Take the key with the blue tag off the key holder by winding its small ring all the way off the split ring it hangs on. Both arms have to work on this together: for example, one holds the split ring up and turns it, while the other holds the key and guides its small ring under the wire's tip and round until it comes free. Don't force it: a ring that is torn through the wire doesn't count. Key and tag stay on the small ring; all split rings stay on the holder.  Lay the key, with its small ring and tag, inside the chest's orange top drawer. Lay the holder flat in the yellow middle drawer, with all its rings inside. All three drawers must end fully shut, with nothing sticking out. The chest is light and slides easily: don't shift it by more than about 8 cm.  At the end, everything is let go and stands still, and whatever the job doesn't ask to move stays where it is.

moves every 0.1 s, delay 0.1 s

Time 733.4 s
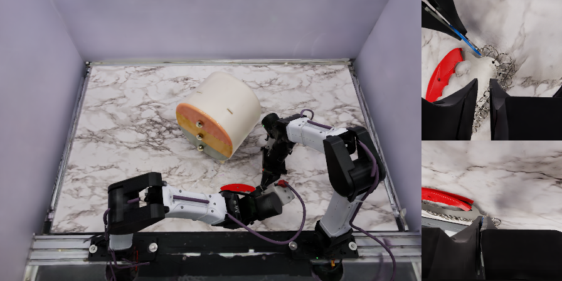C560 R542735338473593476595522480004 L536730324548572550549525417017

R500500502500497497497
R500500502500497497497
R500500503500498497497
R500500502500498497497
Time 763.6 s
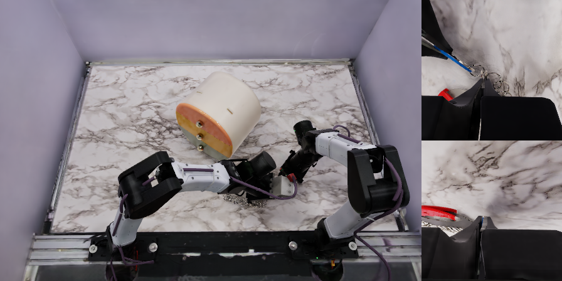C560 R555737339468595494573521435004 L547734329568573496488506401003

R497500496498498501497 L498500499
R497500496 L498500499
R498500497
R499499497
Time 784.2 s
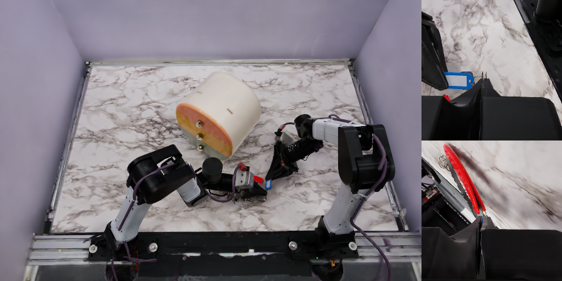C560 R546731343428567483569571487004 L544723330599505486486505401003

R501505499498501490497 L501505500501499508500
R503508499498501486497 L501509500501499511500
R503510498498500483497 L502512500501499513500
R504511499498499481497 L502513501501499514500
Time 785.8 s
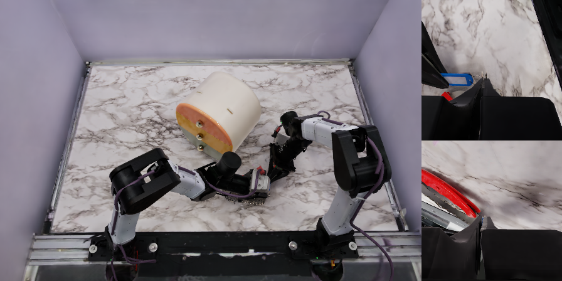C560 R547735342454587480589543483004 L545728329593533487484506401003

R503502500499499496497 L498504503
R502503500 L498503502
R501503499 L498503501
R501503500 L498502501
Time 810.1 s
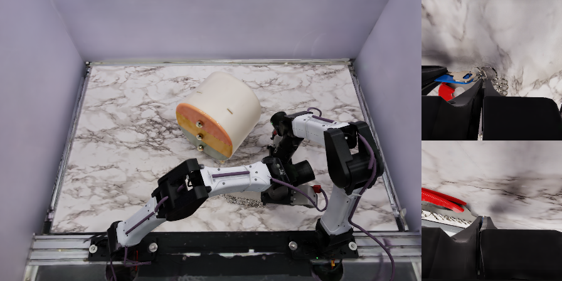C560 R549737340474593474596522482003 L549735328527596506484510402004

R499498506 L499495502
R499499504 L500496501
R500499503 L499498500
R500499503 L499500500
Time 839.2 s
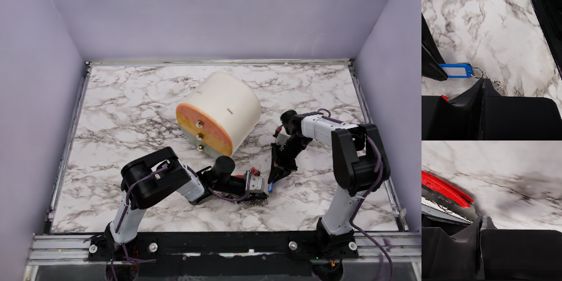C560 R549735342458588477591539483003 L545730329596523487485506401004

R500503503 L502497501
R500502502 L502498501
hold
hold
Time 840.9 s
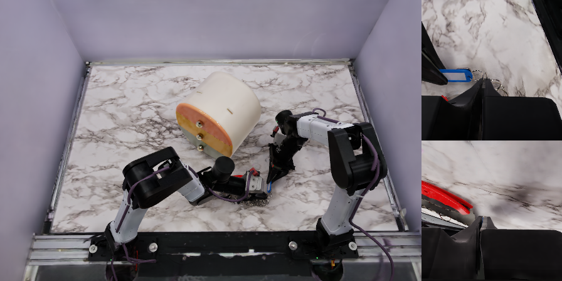C560 R548737343465591478593532484003 L545731329596523487486506401004

R503501499498501491498 L501508501501500504500
R502500499497501493498 L501507501501500503500
R502500499498501494498 L501506501501500503500
R502499499498501495498 L501506501501500503500
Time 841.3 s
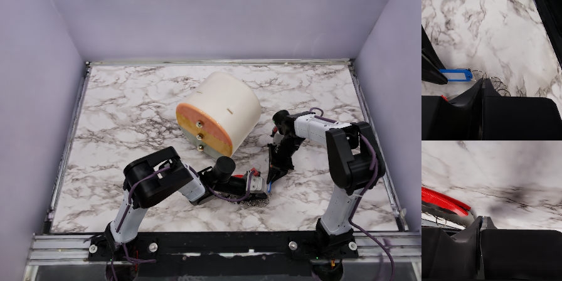C560 R549738343469592478595528484003 L546732329596524487486506401004

R501499498498501495498 L501505501501500503500
R501499498498501496498 L501505501501500503500
R501499498 L500504501
R500499498 L500504500
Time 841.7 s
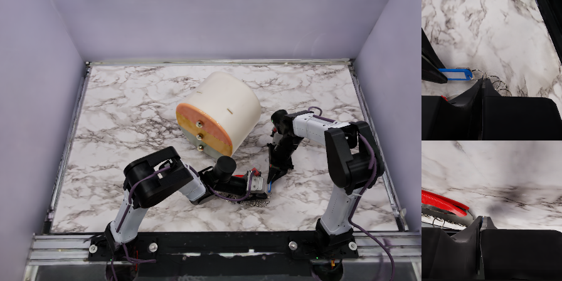C560 R549738343473594477596524483003 L546732330596525487485506401004

R500499498 L500503500
R499499498 L500502500
R499499498
R499499499
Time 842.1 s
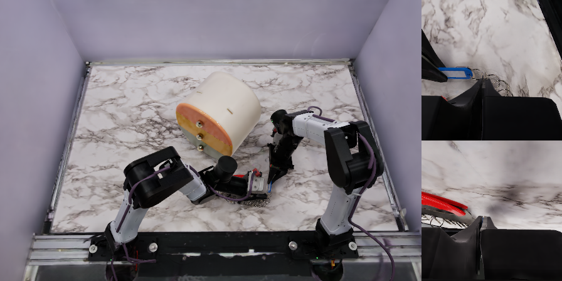C560 R549738343474594477596522482003 L546733330596526487485507401004

hold
hold
hold
hold
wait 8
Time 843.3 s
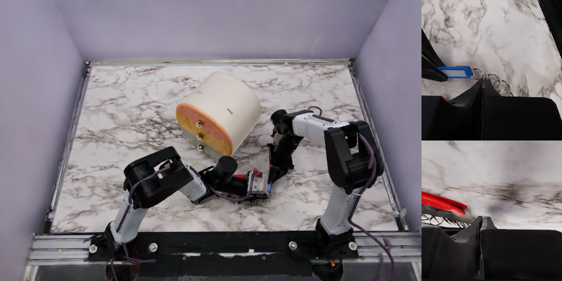C560 R549737343474594476596522482003 L546733330596527487485507401004

hold
hold
hold
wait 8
L499500500500500500514
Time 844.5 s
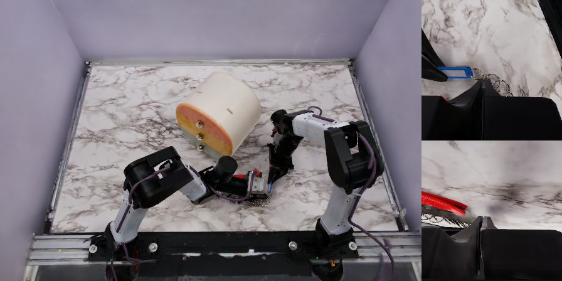C560 R549737343474594476596522483003 L546733330596527487485507401004

L499500500500500500506
L499500500
hold
hold
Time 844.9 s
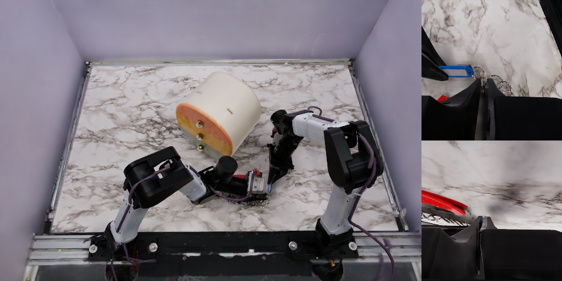C560 R549737342474593476596523483003 L546733330595527488485507401010

hold
L501497500
L501497500
L501498499
L501498500502500503500
L501498500502500507500
L501498499503499514500
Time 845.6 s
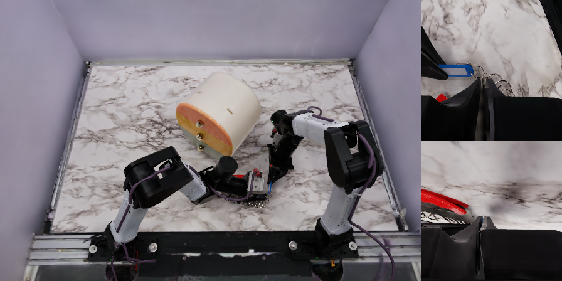C560 R549737342473593475596523483003 L546734330595528488486506401010

L502498499504499520500
L502499499506498525500
L501499499507498527500
L500498499507499529500
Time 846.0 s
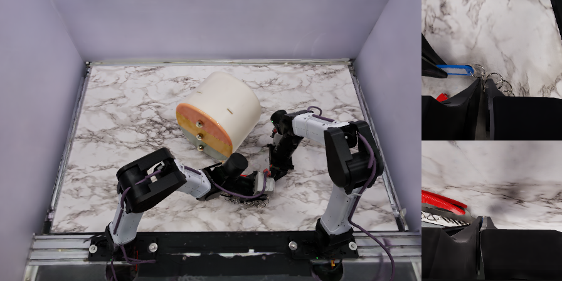C560 R549737342474593476596522483003 L547734330589545490487506401010

R498500501 L499498498507499529500
R497500500 L497497498507499529500
R497499500 L497497497507499528500
R497500500 L497499497507500528500
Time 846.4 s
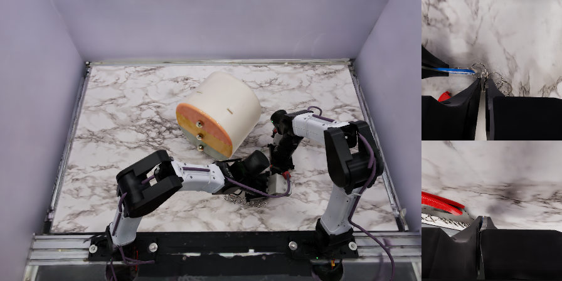C560 R550737342475594476596521483003 L548734330573568496487508401010

R498500500 L496505498506499530500
L488512497505498533500
R504501499 L482515498505497536500
R505502499501498498498 L478513498504497536500
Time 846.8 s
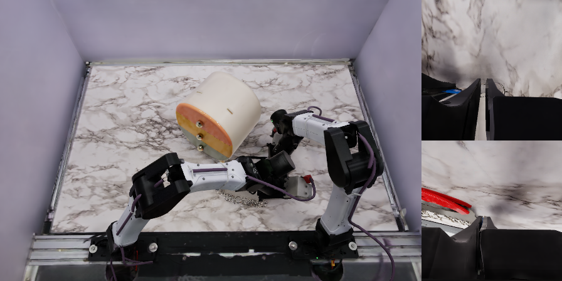C560 R548737343471593476595525481003 L554732330557582502486512402010

R505502499501498498498 L478510498504497535500
R505502499501498498498 L476509497504497532500
R504501499 L475508497503497530500
R504501499 L474506496502497526500
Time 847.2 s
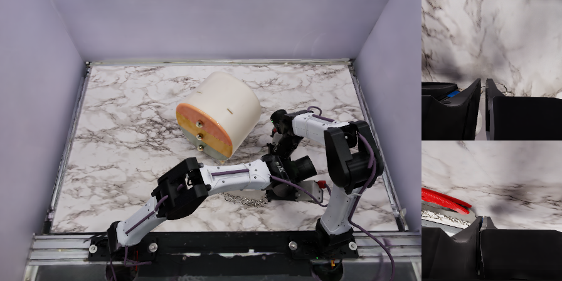C560 R548737343471593476595525481003 L555734330534594508484514402010

R504501499 L477503496501497522500
R503501499 L477502496500497517500
R503501499 L477501495500497513500
R503501499 L478502495499498511500
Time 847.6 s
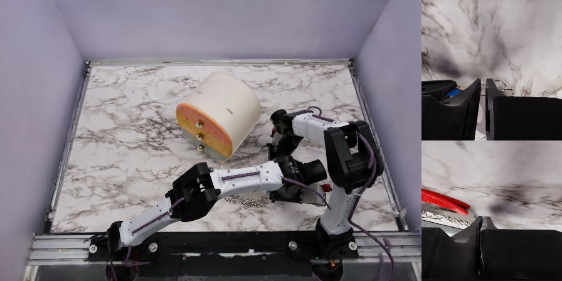C560 R548737343472593476595524482003 L555735330522597510483514402010

R503500498 L480502495499498509500
R502500497 L482501496499498508500
R500499498 L488501497499498505500
R500498498 L492501498499499504500
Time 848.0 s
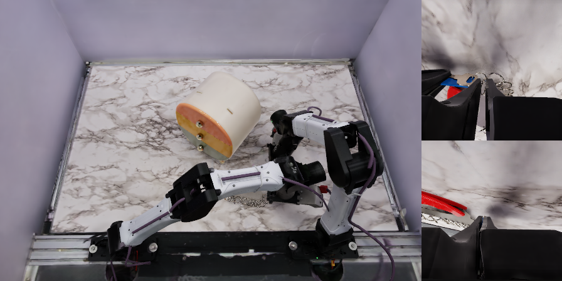C560 R549738343473593477596523483003 L551735329516598510484513402010

R500498499 L494500498
R500498499 L499500499
R499498499 L503500500
L505500500
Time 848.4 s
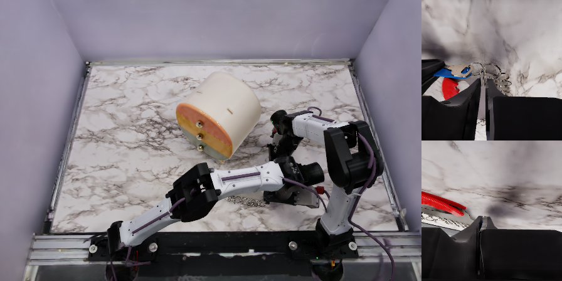C560 R549738342473593476596523483003 L548736329511599510484512402010

L505500500
L505500500
L504500500
L504499501
L504500500
L504500500
L503500500
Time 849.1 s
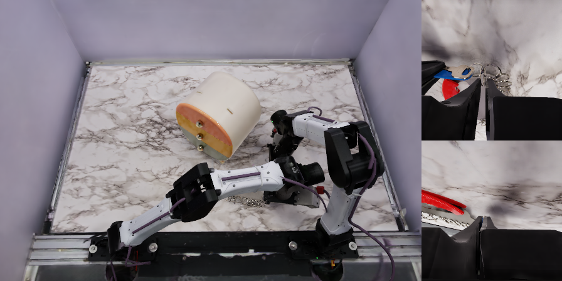C560 R549737342473593477596523483003 L548736329511599510484512402010

L502500500
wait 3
L501501500
L502501500
L502502500
L502502500
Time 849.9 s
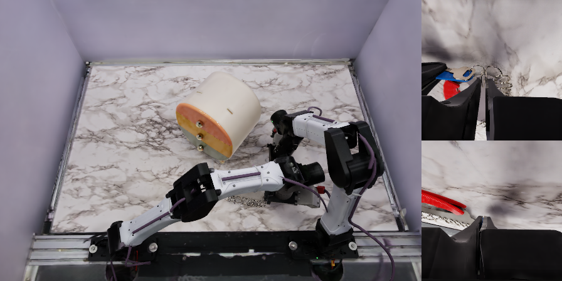C560 R549737342473593477596523483003 L549736329512599510484512402010

L501502500500500500495
L500502500500500500495
L500501500500500500495
hold
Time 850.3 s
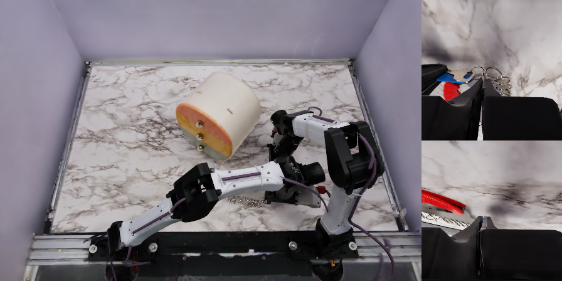C560 R549737342473593476596523483003 L549736329513599510484512402004

hold
hold
L500501500500500500508
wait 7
R500500501 L500500500500500498500
R500499501 L500499500500500496500
L500498499499501493500
R500498501 L500496500499501492500
R500498501 L500495499498501491500
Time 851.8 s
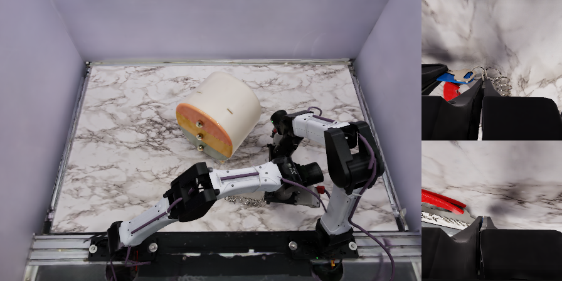C560 R549737342473593476596523483003 L549736329516598511485514402004

R501498501 L500493499497502490500
R501497502 L501493498496502490500
R501497502 L501492497496503492500
R501498502 L501493497496502494500
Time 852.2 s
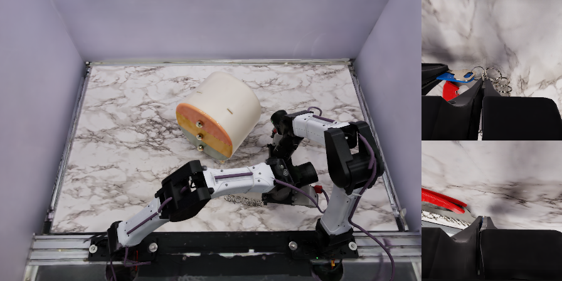C560 R549737342473593476596523482003 L549735329523597511485515402004

R501498502 L501493498497502496500
R501498502 L501493498497502497500
R501498502 L501493498497502497500
R501498503 L501493498497502497500
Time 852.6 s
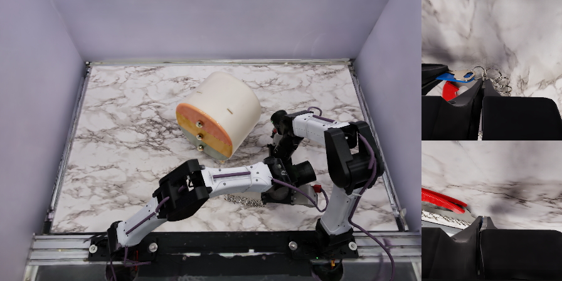C560 R549737342473593476596523482003 L549735329525596510485514402004

R501498503 L501493498
R501498503 L501493498
R500498504 L500494499
R500498504 L500495500
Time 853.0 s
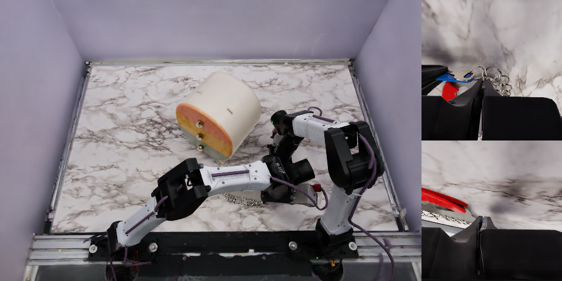C560 R549737341473593475596523482003 L549735329527596507484511402004

R500499505 L499496501
R500500505 L499497500
R499501504 L499497501
R500501503 L499498501
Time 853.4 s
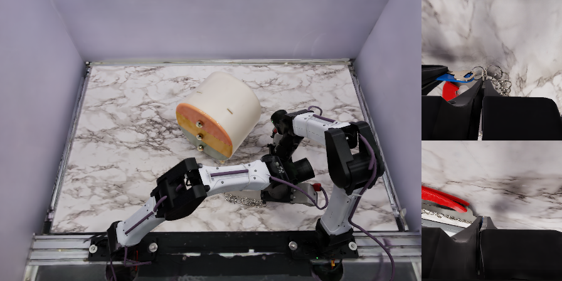C560 R549736342473593475596523482003 L549734329528596507484512402004

R500502503 L499498501
R500502503
R500502503
R500502502
R500501502
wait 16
L500500500500500497500
L500499500499500492500
R501501499500500501498 L500499500498501487500
R501501499 L501499499497502483500
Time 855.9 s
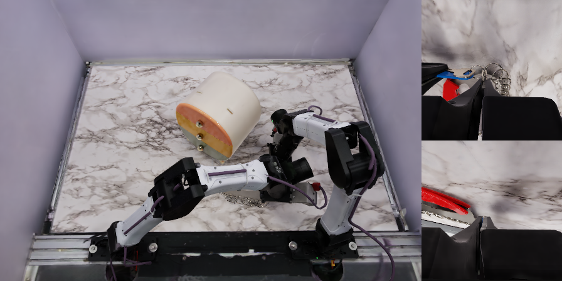C560 R549736342473593476596523483003 L549733329531595508484513402004

L502501498496503481500
R501501499500499501498 L504502498495504480500
R502502499 L505502498495504479500
R503502499 L506501498495505479500
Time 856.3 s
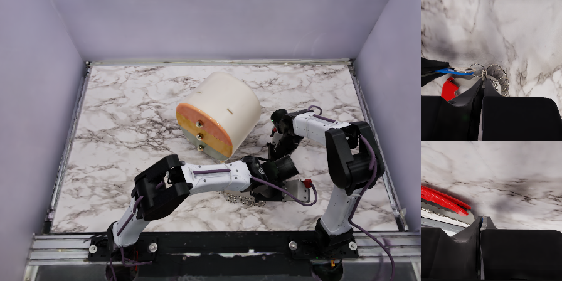C560 R548736342471593476595525482003 L547732329547588506486514402004

R503502499500499501498 L506501498496505481500
R503502498 L507501497497504485500
R503502498 L507501497498504489500
R502502497 L506502496498503493500
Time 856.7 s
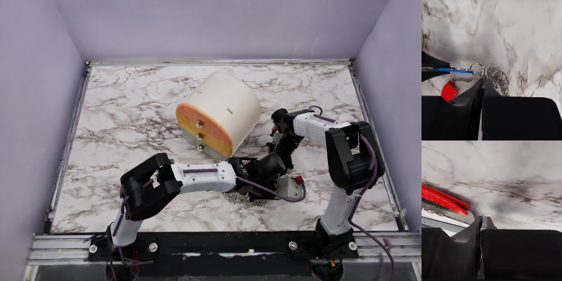C560 R548736343470592477595526483003 L547731329560580503487513402004

R501501498 L505503496498503495500
L504502497498503497500
L503502497498502497500
L503502497498502497500
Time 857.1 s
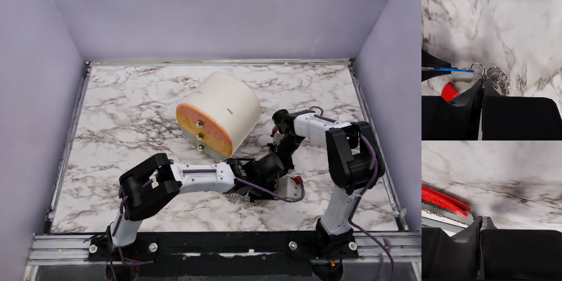C560 R549736342470592476595527484003 L547731329562578502486513402004

L503502498499502498500
L502501498
L501501498
L501501498
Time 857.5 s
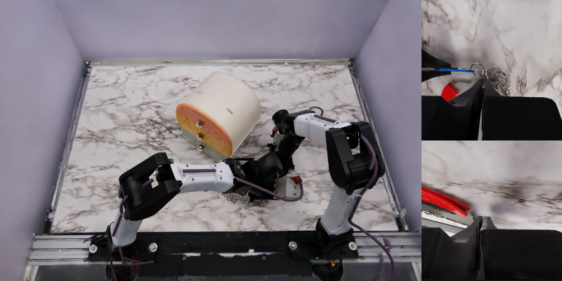C560 R549737342471593476595526484003 L548731329564577500485512402004

hold
hold
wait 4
L500501500499500496500
R499499500500501502498 L500500500498501492500
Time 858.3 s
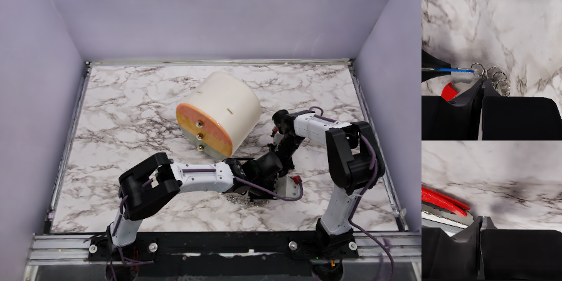C560 R549737342471593476595526484003 L548731329564577500485512402004

L500499500497501487500
R499499500500500503498 L500495499496502483500
R500499500500500503498 L500494499495502481500
R500500500501499503498 L501494499494502480500
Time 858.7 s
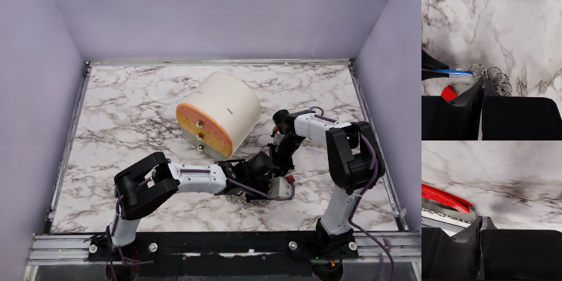C560 R549736342469592476595527483003 L547732329573569497484512402004

R501500500501499503498 L502494498494502480500
R501500500501499503497 L503493497493502480500
R501499501501498504497 L503492497493501480500
R501498501501498504497 L503492497493501479500
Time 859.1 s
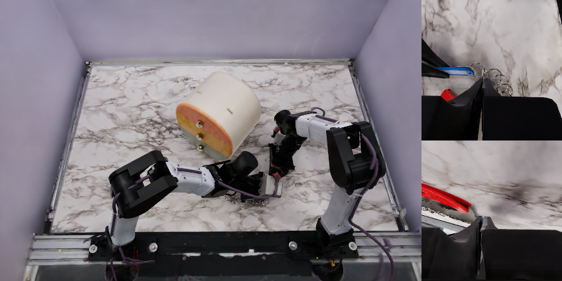C560 R549737342466591476594530482004 L546732329584553493484512402004

R501499501501498503497 L504493497493501482500
L505495497494501486500
L506499496494501491500
L505501496495501495500
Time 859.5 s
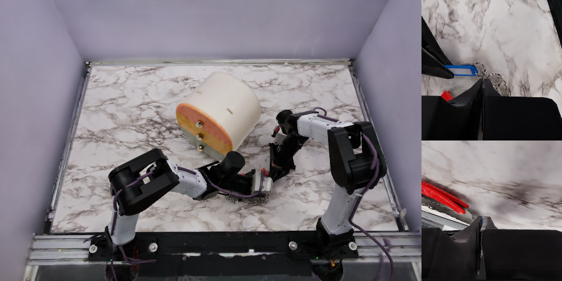C560 R549736342464590476593533483004 L545730330592539491486511402004

L504501496496501497500
L504501496497501498500
L503502497497501498500
L503502497
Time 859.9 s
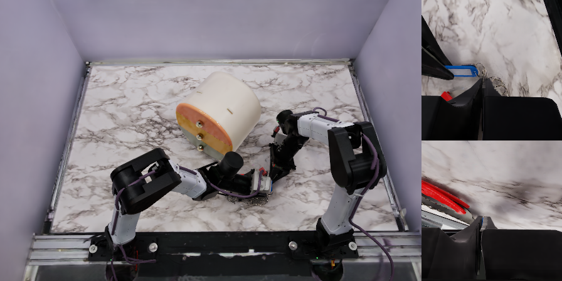C560 R549736342464590476593533484004 L546730330593537490486509401004

L502501498
L501501498
hold
hold
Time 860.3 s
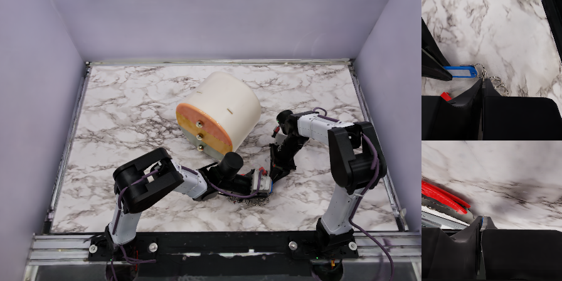C560 R549736342464590476593533484004 L546730330593535489486507401004

hold
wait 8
R499499501501500502497 L500499500500500499500
R499499501501500503497 L500498500500500498500
R499498501502500505497 L500497500499500496500
